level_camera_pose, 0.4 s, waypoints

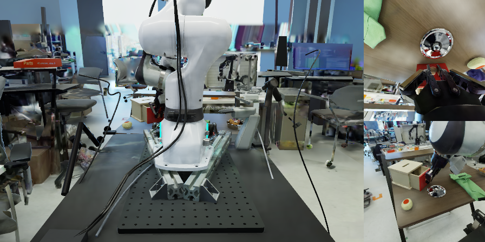R -126 363 1414, -20 92 34, -86 0 -50, 23. Camera 413, 0 27 96, 100 0 0
R469591603480592534414500450023

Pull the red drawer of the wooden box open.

R471591598480592534415500448000
